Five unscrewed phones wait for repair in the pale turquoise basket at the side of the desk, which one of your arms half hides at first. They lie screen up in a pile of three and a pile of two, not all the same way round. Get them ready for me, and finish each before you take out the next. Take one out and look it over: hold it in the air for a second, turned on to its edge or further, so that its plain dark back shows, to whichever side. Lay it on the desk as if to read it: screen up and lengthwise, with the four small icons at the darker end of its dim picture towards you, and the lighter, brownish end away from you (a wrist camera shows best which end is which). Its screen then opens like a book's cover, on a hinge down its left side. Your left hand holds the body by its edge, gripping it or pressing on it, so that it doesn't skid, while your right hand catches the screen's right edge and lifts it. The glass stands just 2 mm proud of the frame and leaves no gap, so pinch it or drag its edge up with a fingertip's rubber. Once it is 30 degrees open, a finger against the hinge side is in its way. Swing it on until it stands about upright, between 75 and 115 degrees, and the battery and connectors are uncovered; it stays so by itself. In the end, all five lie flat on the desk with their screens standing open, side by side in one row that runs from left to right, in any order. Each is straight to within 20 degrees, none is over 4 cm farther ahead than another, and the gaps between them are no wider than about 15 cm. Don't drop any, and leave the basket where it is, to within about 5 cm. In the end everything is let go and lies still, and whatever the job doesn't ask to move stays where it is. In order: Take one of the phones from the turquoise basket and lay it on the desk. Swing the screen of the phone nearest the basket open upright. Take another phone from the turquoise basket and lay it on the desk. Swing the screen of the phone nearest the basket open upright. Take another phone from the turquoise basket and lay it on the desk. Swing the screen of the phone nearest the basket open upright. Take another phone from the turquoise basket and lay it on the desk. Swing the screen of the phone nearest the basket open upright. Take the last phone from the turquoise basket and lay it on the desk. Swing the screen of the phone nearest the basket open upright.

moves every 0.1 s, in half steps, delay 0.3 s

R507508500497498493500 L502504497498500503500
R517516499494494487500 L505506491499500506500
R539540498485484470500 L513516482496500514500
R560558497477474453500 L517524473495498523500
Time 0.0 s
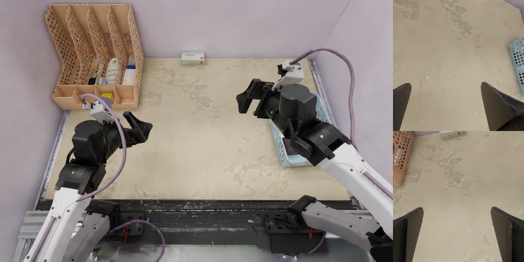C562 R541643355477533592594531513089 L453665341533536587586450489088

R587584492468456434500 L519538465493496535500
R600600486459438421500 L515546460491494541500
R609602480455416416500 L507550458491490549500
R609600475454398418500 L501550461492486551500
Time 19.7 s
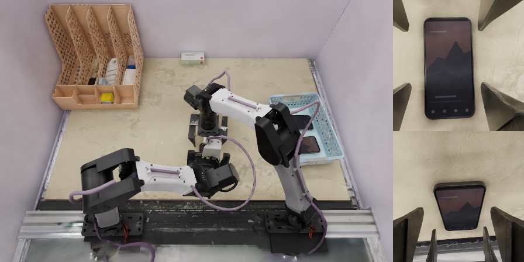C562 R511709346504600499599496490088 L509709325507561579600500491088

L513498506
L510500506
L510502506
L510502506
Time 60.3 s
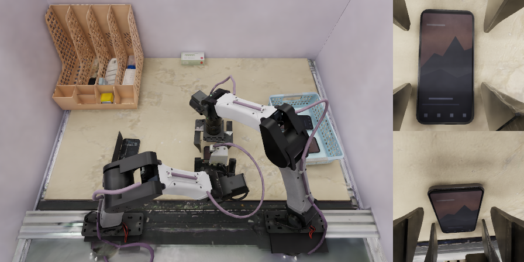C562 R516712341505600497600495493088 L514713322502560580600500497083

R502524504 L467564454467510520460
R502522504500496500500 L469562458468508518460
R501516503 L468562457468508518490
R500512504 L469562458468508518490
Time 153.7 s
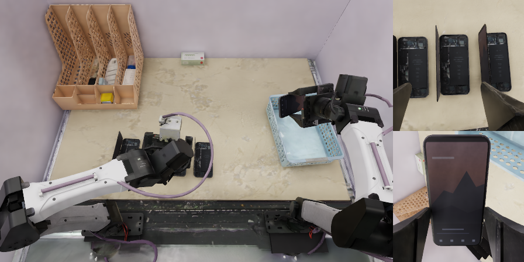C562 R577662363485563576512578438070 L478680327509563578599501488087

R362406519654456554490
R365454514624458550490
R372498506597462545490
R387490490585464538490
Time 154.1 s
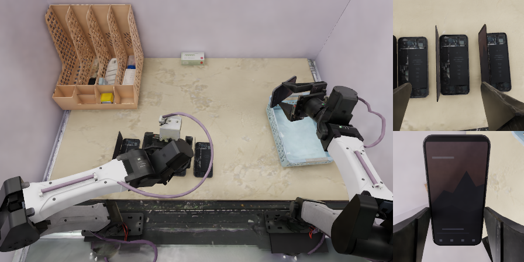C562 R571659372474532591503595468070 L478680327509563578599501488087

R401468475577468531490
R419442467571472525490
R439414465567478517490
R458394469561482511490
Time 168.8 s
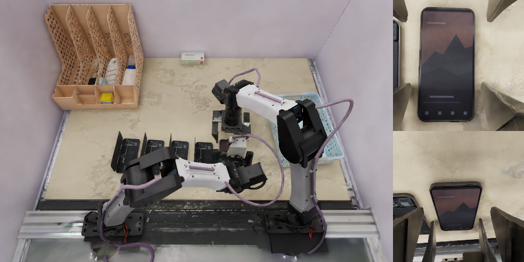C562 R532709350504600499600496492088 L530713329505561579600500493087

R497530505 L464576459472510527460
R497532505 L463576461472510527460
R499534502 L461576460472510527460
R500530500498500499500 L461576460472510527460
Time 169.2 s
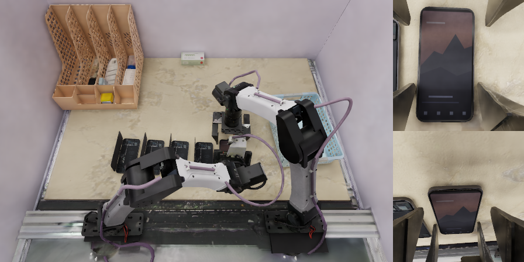C562 R533712350503600500600497491088 L530713329505561579600500494069

R501524498 L461576460470510526460
R500516500 L461576460470510526490
R500512500 L461576460472510527490
R500512500 L462576458472510527490
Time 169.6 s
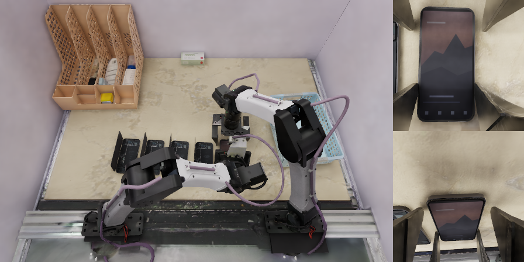C562 R533715349504600500600496491088 L530713329505561579600500494070

R500512500 L462576458472510527490
R500512500 L461576460472510527490
R500512500 L461576460470510526490
R500512500 L461576460470510526490
R500512500 L461576460472510527490
R500512500 L462576458472510527490
R500512500497500501478 L462576458470510526490
R500510500497498501478 L461576460470510526490
R501510498497498498483 L461576460472510527490
R504508498498500496500 L462576458470510526490
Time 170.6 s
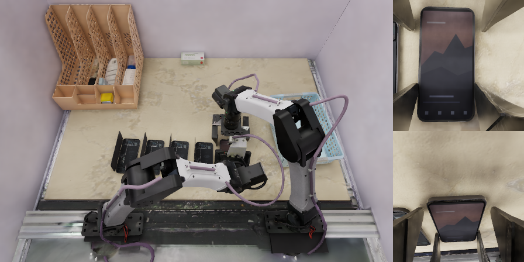C562 R532715350503600500600497491083 L530713329505561579600500494070

R504508498 L462576458470510526490
R504508498500500493500 L461576460470510526490
R504506498499500490507 L462576458470510526490
R505506499500500488500 L462576458470512526490
R509504501502502485500 L462576458470512526490
R509504501504502479500 L462576458470512526490
R511502502506500475500 L463576456470512526490
R510500504508500472500 L463576456470512526490
R512500500509500470500 L463576456470512526490
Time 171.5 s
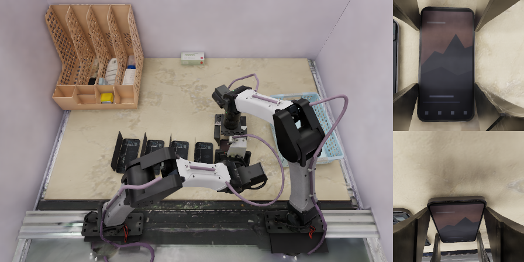C562 R532715350504600500600496491070 L530713329505561579600500494070

R512500500509500470500 L462576458470512526490
R514498499509500466506 L462576458470512526490
R516498500509500466500 L462576458470510526490
R516496500512500461500 L463576456470512526490
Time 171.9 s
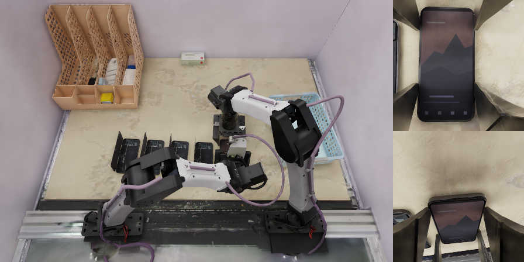C562 R532715350511599503599489491069 L530713329505561579600500494070

R517494499513498456500 L463576456470512526490
R514494499511498455500 L462576458470512526490
R512494500511496455500 L462576458470510526490
R507498500506498464500 L462576458470512526490
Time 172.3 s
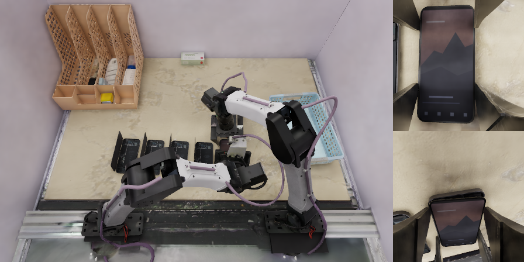C562 R532713350524597508597477492070 L530713329505561579600500494070

R505502499503498472500 L463576456470512526490
R503506499502498482500 L463576456470512526490
R503510499501498487500 L463576456470512526490
R503510499501498491514 L462576458470512526490
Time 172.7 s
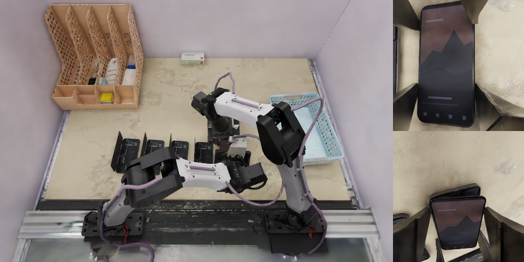C562 R532711350538592511592463492070 L530713329505561579600500494070

R503510499501498491509 L462576458470510526490
R498500499498498496509 L462576458470510526490
R487494499498496503500 L463576456470512526490
R472478504496492530500 L462576458470512526490
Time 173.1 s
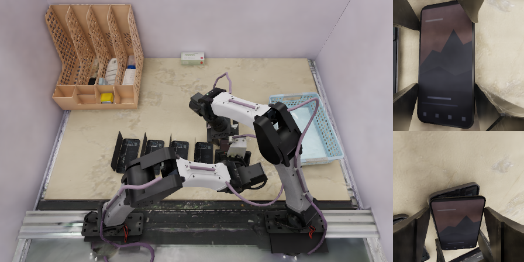C562 R532711350540591512591460493075 L530713329505561579600500494070

R456462511498488557500 L462576458470510526490
R458452512497484597505 L462576458470510526490
R460438515500482627505 L463576456470512526490
R475428518502484642500 L463576456470512526490
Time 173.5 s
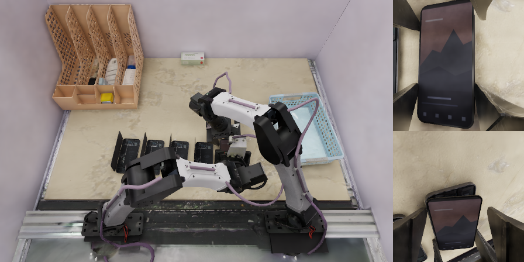C562 R531711349536593511593464496079 L530713329505561579600500494070

R476424523508482648500 L462576458470510526490
R482444517509482639485 L462576458470510526490
R489460507508482629485 L462576458470510526490
R490474505508488599479 L462576458470512526490
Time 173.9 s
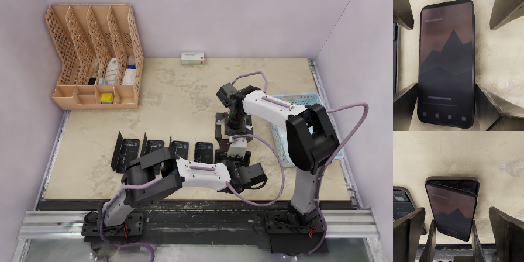C562 R536708349484598506598517492084 L530713329505561579600500494070

R490478508510492572490 L462576458470510526490
R482480510511492544493 L462576458470510526490
R480486506509490527500 L463576456470512526490
R482488503506492518500 L463576456470512526490
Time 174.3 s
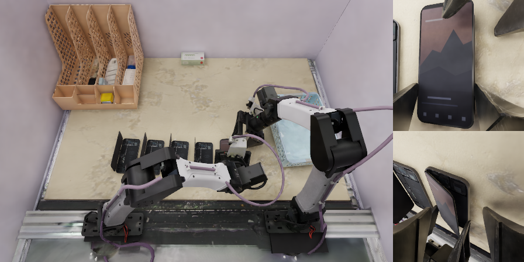C562 R541709348442582505581558487061 L530713329505561579600500494070

R485484502506492513500 L462576458470512526490
R486482501506494513500 L462576458470510526490
R486482501506494513500 L462576458470510526490
R486482501506494513500 L463576456470512526490
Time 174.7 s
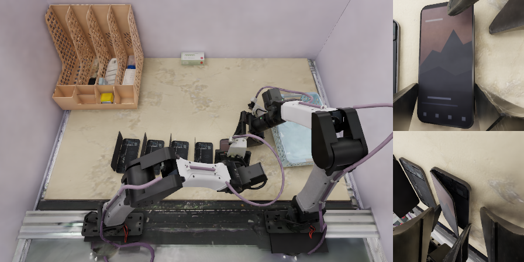C562 R540710348438578505577562489060 L530713329505561579600500494070

R485480502506494513500 L462576458470512526490
R486480503505494510500 L462576458470510526490
R489484503505496508500 L462576458470510526490
R493488503504498505500 L463576456470512526490
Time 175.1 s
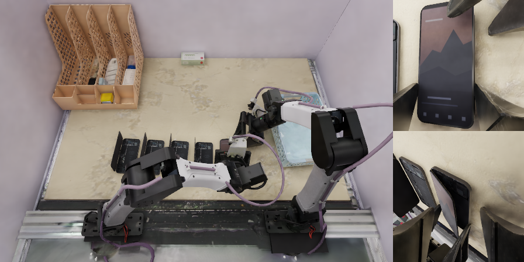C562 R539710348436577505576564490060 L530713329505561579600500494070

R497490505 L462576458470512526490
R500492504 L462576458470510526490
R500494504 L462576458470510526490
R500494504 L463576456470512526490
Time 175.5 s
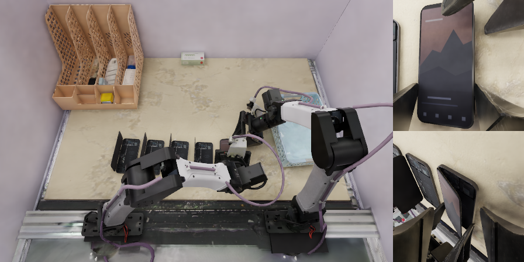C562 R538709348433574504574567492060 L530713329505561579600500494070

R501494503 L463576456470512526490
R502494504 L462576458470510526490
R502494504 L462576458470510526490
R501496503 L462576458470510526490
L462576458470512526490
L462576458470512526490
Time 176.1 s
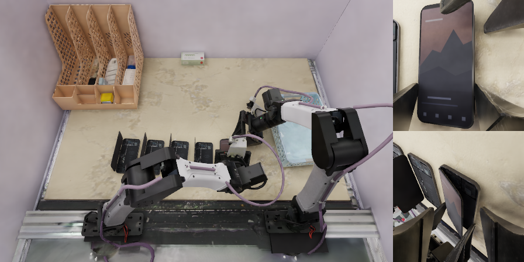C562 R538708348433574505574567492060 L530713329505561579600500494070

L462576458470510526490
L463576456470512526490
R486502496498496499500 L471580452468512522490
R472502492498494499500 L477584449467514520490
R460502489 L477584449467512520504
R451502491 L475584452467512520500
R459492498 L474586451466512521500
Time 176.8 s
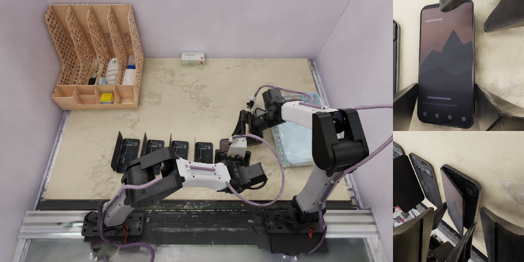C562 R537708348433574505574567493060 L530713329505561579600500494070

R469482505 L474586451466512521500
R479474508 L472586450466512521500
R481466512 L474586451466512521500
R476458509 L474586451466512521505
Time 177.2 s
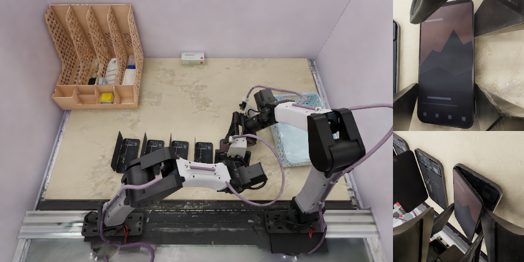C562 R531707346432574502573568495060 L530713329505561579600500494070

R473458507 L472586450466512521500
R466456505 L472586450466512521500
R462454505 L472586450466512521500
R457456504 L472586450466512521500
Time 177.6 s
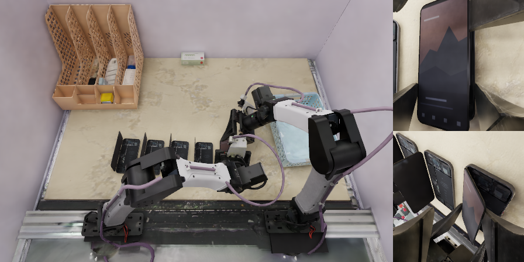C562 R529703347433574503574567495060 L530713329505561579600500494070

R457462504 L472586450466512521500
R455468505 L472586450466512521506
R449468506 L472586450466514521500
R446474507501502505500 L472586450466514521500
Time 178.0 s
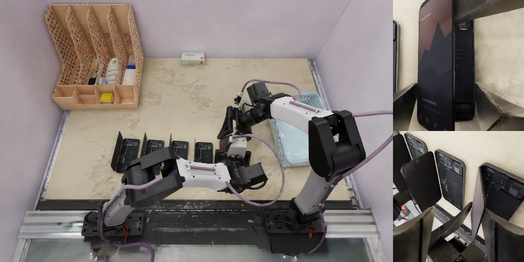C562 R525700347435576502576565495060 L530713329505561579600500494071

R446480507501502505500 L472586450466514521500
R454488507501502505500 L472586450466512521500
R455492508500502507500 L472586450466512521500
R467494508500500507500 L472586450466512521500
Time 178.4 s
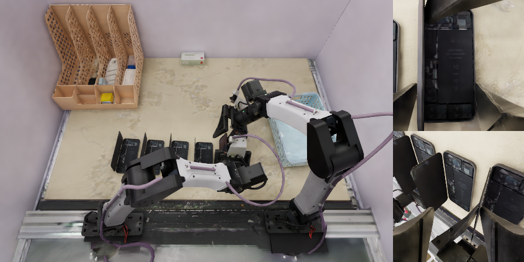C562 R521698347436576503576564495060 L530713329505561579600500494071

R477496507500500507500 L472586450466514521500
R480496506500500507500 L472586450466514521500
R480496506500500507500 L472586450466512521500
R480496506500500507500 L474586451466512521500
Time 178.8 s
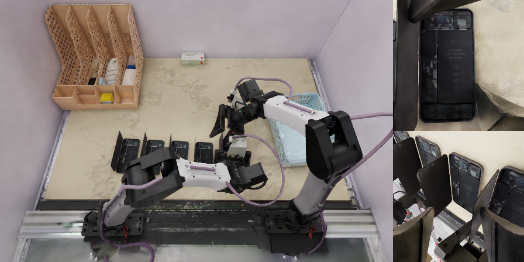C562 R518697347436576503576564494060 L530713329505561579600500494072

R480496506500500507500 L472586450466514521500
R480496506500500507500 L472586450466514521500
R480496506501498505500 L472586450466512521500
R482498506501498505500 L472586450466512521500
R485498505 L472586450466512521500
R490500505 L474586451466514521500
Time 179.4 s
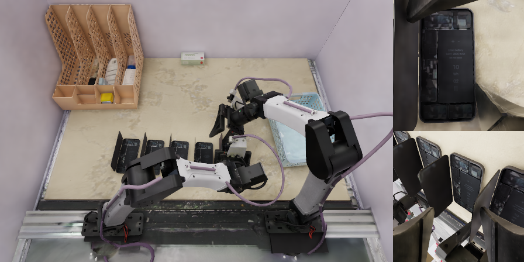C562 R518697348435576504576565493060 L530713329505561579600500494072

R490498505 L472586450466514521500
R499496506 L488536474482506510500
R506492506 L501488498500500500500
R531474507 L501490498
R556458508 L503494495
R590438506500498500500 L508492495498502499517
R622428500498500492500 L509488496498502499517
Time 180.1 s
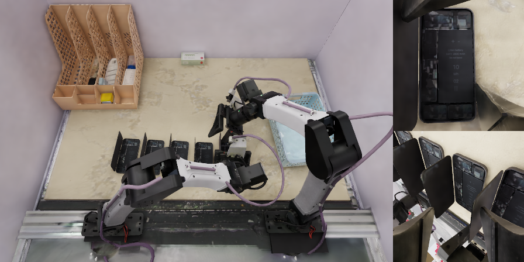C562 R517696348434575504575566494061 L529713329504560580600500495072

R640424482494498475500 L513476501501502494514
R643422470491496464500 L517464506505500491500
R644430459487494452510 L518448509506500490500
R651444452483494443510 L520430510507500488500
